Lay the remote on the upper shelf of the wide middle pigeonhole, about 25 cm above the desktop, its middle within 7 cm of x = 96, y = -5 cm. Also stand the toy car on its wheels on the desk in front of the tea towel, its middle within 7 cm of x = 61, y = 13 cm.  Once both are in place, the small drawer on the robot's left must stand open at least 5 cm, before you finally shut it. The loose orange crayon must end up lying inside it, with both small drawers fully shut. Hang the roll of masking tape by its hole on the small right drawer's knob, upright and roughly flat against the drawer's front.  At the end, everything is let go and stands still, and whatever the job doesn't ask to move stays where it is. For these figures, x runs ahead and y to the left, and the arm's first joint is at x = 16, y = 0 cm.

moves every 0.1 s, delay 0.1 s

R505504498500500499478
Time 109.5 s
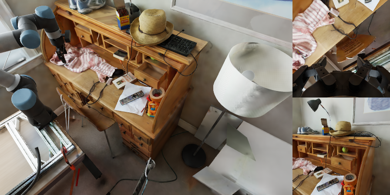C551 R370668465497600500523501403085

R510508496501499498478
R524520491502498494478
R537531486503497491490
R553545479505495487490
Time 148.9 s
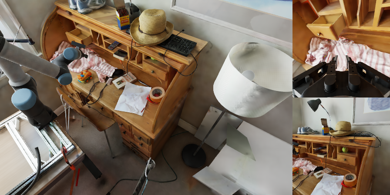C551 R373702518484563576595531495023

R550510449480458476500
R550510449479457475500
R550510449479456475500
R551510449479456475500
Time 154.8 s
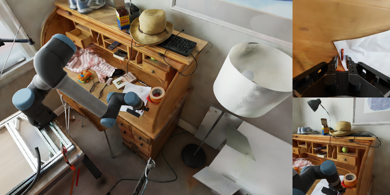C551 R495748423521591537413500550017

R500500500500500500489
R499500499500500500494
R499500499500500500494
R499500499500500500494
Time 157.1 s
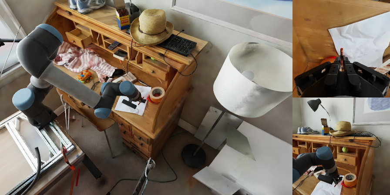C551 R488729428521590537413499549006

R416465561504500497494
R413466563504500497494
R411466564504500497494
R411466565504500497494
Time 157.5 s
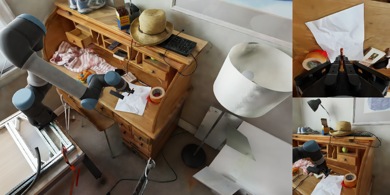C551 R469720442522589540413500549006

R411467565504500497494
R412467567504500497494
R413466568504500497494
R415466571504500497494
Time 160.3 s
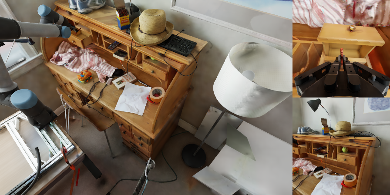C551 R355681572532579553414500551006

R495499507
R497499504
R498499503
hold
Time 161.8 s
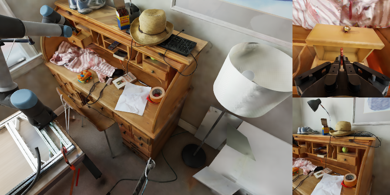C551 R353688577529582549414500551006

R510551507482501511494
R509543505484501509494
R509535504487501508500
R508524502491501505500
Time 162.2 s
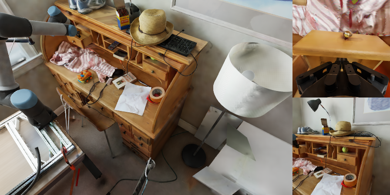C551 R354700578521591536414500551001

R507515501495501503500
R500500500500500500499
R500500500500500500499
hold
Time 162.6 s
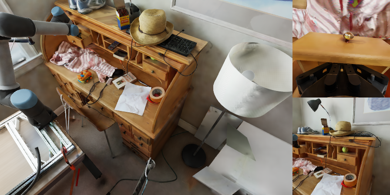C551 R354704579519593531414500551001

hold
hold
hold
R501494499502500499518
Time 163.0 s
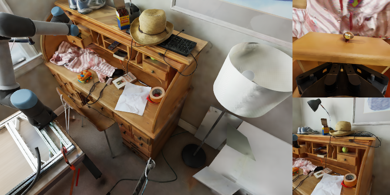C551 R354704579519593531414500551001

R501489498504500498518
R501475496509500495518
R501463495513500492518
R500453493517501490506
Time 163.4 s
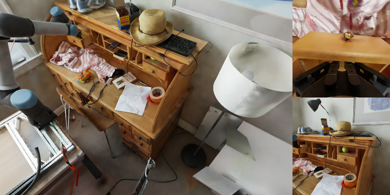C551 R354702579520592534414500551016

R498446492519501488500
R497452492517500490500
R497459493515500491500
R497472495510500494500
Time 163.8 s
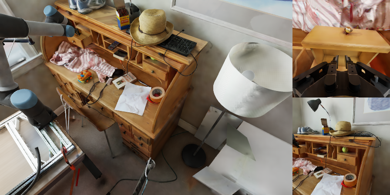C551 R354691577528584547414500551019

R498482497507500496500
R498490498504500498500
R499495499
R499497499
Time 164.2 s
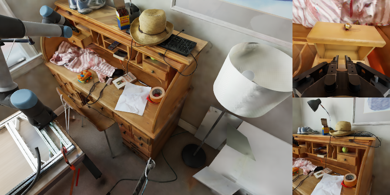C551 R354686576531579552414500551019

R499498499
hold
hold
hold
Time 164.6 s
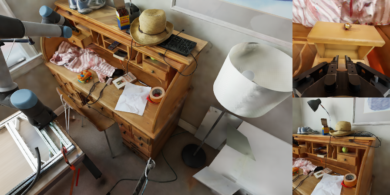C551 R354685576531579553414500551019

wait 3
R498498498496500502500
R497496495493500504500
R491488488485500509500
R486481482478499513500
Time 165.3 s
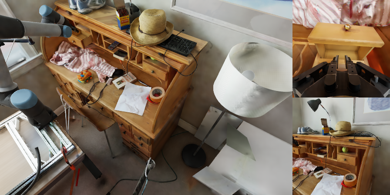C551 R353685575530581551414500551019

R484468480470499518500
R484456479464499522500
R489445484462500523500
R494438489461500523500
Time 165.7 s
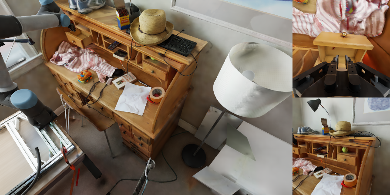C551 R348679572518593531413500550019

R498445492468501519500
R501454495474501516500
R503469496482501511500
R504482498489501507500
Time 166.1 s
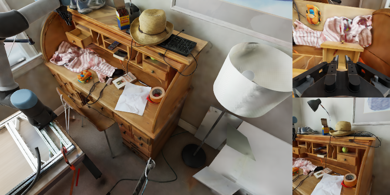C551 R346666570502600504413500549019

R505491499494501504500
R506497500497501502500
R506500500
R506501500
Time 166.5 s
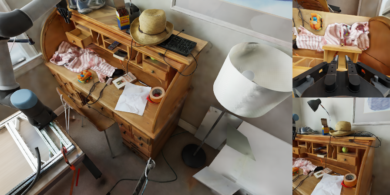C551 R346662569498600497413500550019

R506502500
R504502500
R503502500
hold
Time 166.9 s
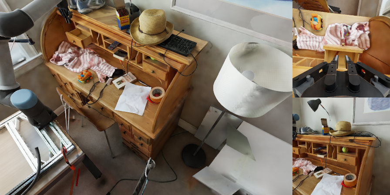C551 R347662569498600496414500550019

hold
hold
hold
hold
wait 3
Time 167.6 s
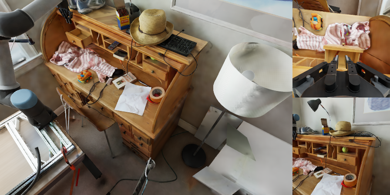C551 R348663569498600497414500550019

R498498500
R498498500
R499498500
R498503498504499498500
R498507495507499496500
R497520487517499490500
R496531480525500485500
R494543473534500479500
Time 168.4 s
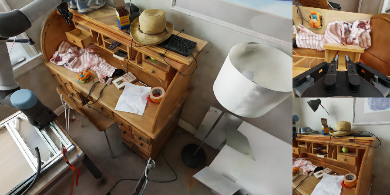C551 R348665568501600503413500550019

R493551467541500476500
R492553464543500475500
R492552463543500475500
R493555464537500479500
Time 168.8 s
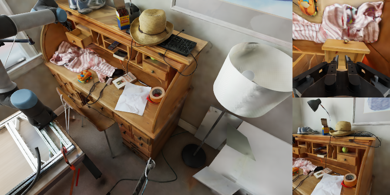C551 R347676563518593531413500550019

R494557466532500482500
R497560471523500487500
R500560477515500491500
R505550490508499495500
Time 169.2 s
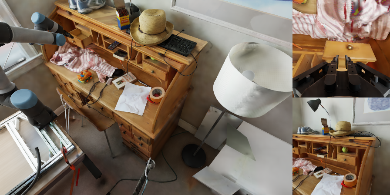C551 R347689556531578554413500550019

R510540502503499497500
R516527513
R521517521
R527510531
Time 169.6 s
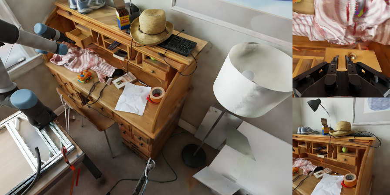C551 R348699555533574558413500549019

R532506539
R536504545
R539503548
R536502544
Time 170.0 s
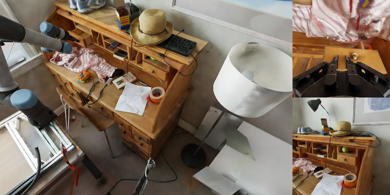C551 R354700564533574558413500549019

R533502540
R527502531
R521502524
R517502517
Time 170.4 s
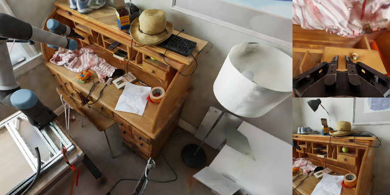C551 R361700573533574558413500549019

R513502513
R510502509
R508502506
R506502503
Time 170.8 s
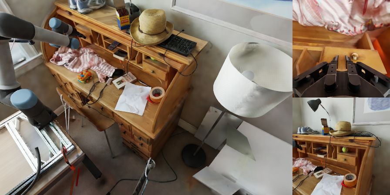C551 R364700577533574558413501549019

R505502502
R504502501
R503502500
R502501499
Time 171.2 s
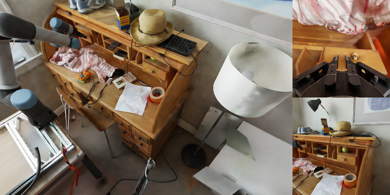C551 R365700578533574558413500549019

R500500500
hold
R497500496
R496499495
R493499491
R493499492
R494498493
R495497495
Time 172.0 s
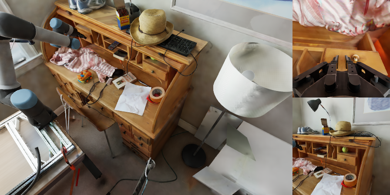C551 R365701576533575557413501549019

R495497497
R496497498
R496497498
R496498499
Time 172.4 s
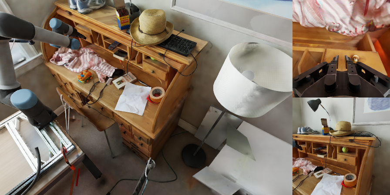C551 R364701576533575557413501550019

R496498500
R497499500
R498500501
R497500494500500500528
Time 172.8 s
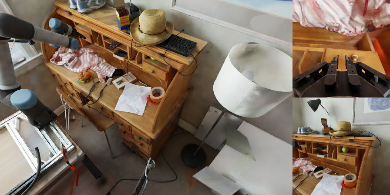C551 R364700575533574558413500550019

R496500488500501500528
R492498468500503501528
R489496451500505501528
R492496430500509502516
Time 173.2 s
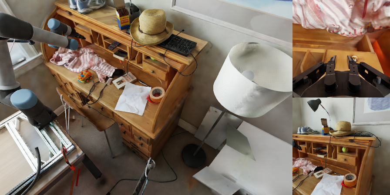C551 R362700572534574558414500550038

R497496415501513503500
R515499409501518504500
R532502408501523505500
R552506411502528507500
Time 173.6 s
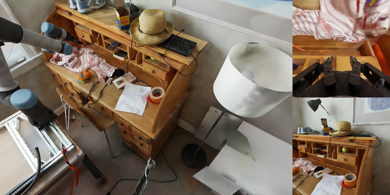C551 R361699554537575555419498558047

R568509415502532508500
R578510418502535508500
R584512419502537509500
R587512419502539509500
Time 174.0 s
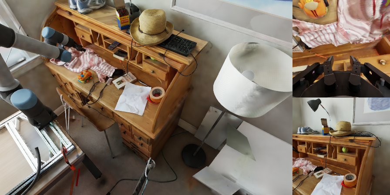C551 R375700534545577546435493576047

R588513419502540509500
R588513419502540510500
R588513419502540510500
R588514419502540510500
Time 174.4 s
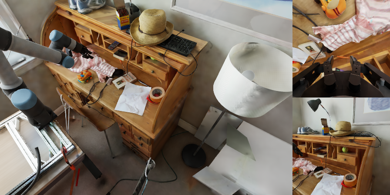C551 R395703515552580532463487592047

R588514418502540510500
R587514418501540510500
R588513418502540509500
R588513419501540509500
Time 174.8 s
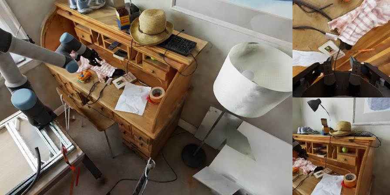C551 R415706497553584516496484599047

R589514419502539509500
R590515422502537509500
R592517425502534509500
R595519430501531508500
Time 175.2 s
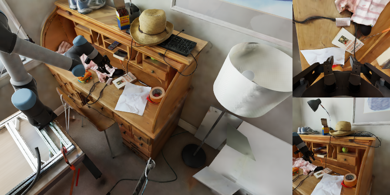C551 R436709478549587501528483594047

R598521434501528507500
R601524440501524506500
R603526444501521505500
R605528450501518505500
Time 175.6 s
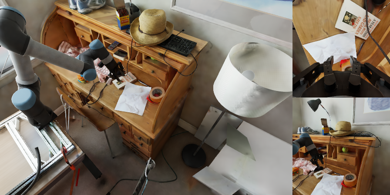C551 R459713464543590491550484585047

R606530454501516504500
R601530459501514504500
R594529463500512503500
R576524470500510503500
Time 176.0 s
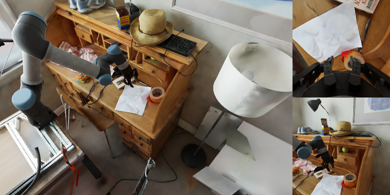C551 R483719454539591486561485578047

R559520476500507502500
R539514482500505502500
R524510486500503501500
R514507489
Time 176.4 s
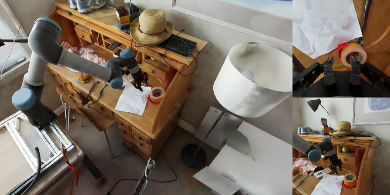C551 R498723450537592484566486574047

R508506491
R505505492
R504504493
R503504494
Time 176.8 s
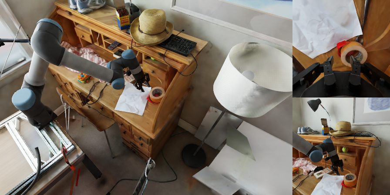C551 R500724449536592484567486573047

R502503495
R501502497
hold
hold
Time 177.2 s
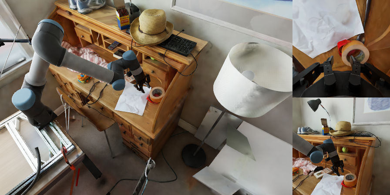C551 R501725447536592483567487573047

hold
R499499502
R499499502
R499499502
R500499502
R500499502
R500499502
R500499502
R505502499
R510506497
R522515492
R532525487500501501500
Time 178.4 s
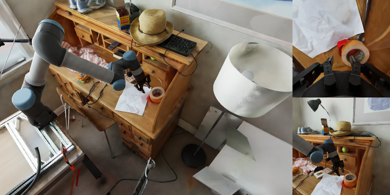C551 R502725447536592484567487573047

R534531485
R531534485
R524536488
R518537490
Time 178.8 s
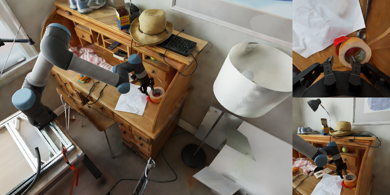C551 R509732445535592484568487573047

R513534493
R510532494
R507524495
R505516495
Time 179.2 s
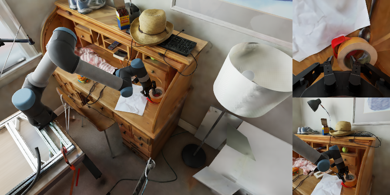C551 R512739444535592483568487573047

R503510495
R502506495
R502503495500500500460
R501501496500500500460
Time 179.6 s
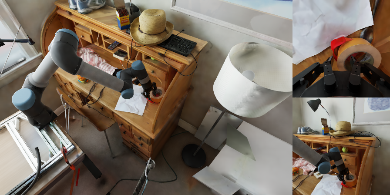C551 R513742444535592483568487572047

R500500498500500500460
hold
R499499500500500500466
R499499501500500500478
